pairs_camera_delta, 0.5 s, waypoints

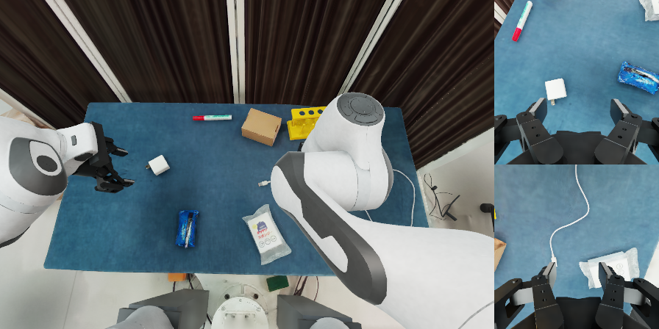R 143 39 703, -7 37 93, 15 92 -36, 51. L -315 9 711, 37 17 92, 33 90 -30, 76. Camera 879, 0 -36 -93

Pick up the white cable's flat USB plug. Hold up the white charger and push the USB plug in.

R: position x=-77 y=+3 z=+151 rotation rx=-0.7 ry=-5.4 rz=-5.2 grip=-21 | L: position x=-18 y=-8 z=+152 rotation rx=+4.0 ry=+10.0 rz=-17.6 grip=-5
